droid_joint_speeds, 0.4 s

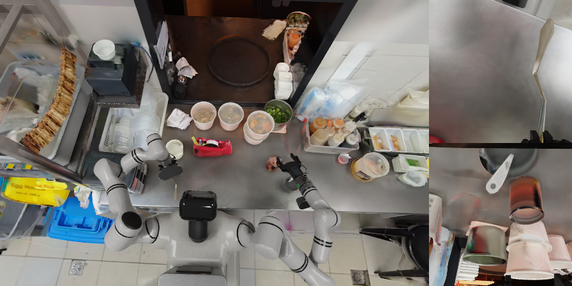R joints -31 83 -56 -121 -85 -59 -35, 334 -372 200, 84 23 -50, -30 95 -7, 62. L joints -54 -86 108 100 111 112 -84, 306 175 72, 3 1 -100, -38 93 0, 8. Camera -35 -42 1185, 40 0 -92, 3 -100 2

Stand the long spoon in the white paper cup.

[0.00, 0.00, 0.00, 0.00, 0.00, 0.00, 0.00, 0.00, -0.56, 0.43, 0.00, -0.11, -0.31, 0.12, -0.23, 1.00]
